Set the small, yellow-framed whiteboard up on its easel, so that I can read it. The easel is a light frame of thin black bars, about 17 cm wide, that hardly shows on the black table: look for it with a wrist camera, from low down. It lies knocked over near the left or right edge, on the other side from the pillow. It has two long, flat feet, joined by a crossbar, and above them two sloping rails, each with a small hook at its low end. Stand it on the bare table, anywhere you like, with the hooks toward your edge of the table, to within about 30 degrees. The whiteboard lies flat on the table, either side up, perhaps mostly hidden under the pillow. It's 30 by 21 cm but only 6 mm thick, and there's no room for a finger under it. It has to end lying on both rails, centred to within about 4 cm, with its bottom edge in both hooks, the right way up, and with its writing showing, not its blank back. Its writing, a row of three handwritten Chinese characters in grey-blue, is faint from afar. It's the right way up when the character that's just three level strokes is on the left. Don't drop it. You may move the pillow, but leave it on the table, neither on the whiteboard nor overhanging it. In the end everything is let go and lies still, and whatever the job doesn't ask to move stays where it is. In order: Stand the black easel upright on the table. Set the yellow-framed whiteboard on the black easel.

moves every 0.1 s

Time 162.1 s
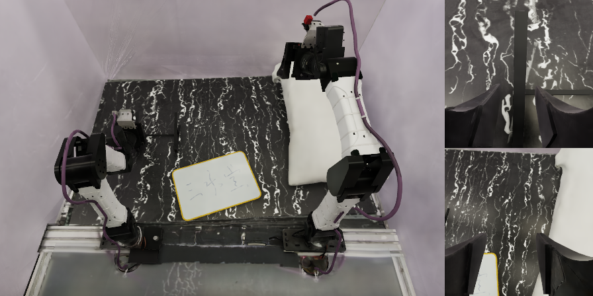C559 R549652411469554578595524522060 L407722406501534594600498500041

R490526474489495495486 L500468493506500501500
R487532471487494494489 L500465484504500500500
R489525474490495495500 L501476481
R489524474490495495486 L502486473495500499500
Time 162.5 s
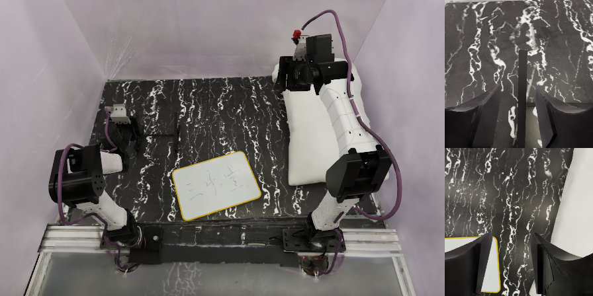C559 R546663405467565569595524522046 L406707405499522597600500501041

R490525474490495495486 L504494467491501498500
R489529471488495494489 L506491460489501497500
R490522475491495495500 L506494466490501497500
R491523475490495495485 L511510468484501496493
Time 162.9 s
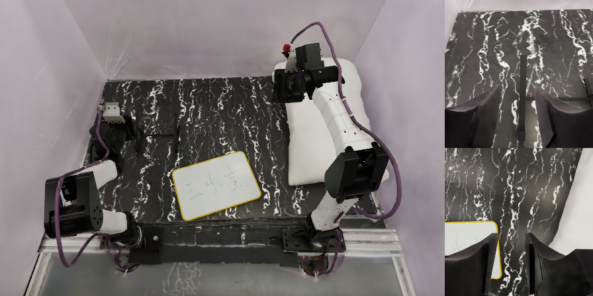C559 R542672399468574559595523523032 L406695398498521598600501502040

R491527475489495495485 L516530468477500494493
R490534472487494495490 L520539466472499493495
R490529475488495495500 L518531471477499494500
R490530476488495495488 L517524473479498494493
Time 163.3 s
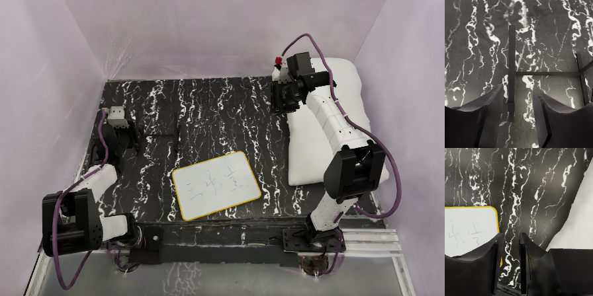C559 R540681393468581549594523524018 L411702390500538593600499500033

R490533477487494495488 L514521475480496493493
R489542474484494494491 L516520473478496493495
R491538477485495495500 L515516477482496494500
R491539477484495494493 L514516475481495494494
